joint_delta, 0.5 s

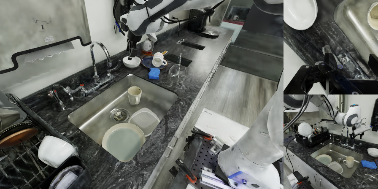R joints -4 18 -7 -106 5 145 -65, 704 -130 186, 34 -6 -94, -71 63 -30, 70. Camera 214 455 542, 41 -64 -66, -81 -59 7

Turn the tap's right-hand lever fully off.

R502496498497499496502499
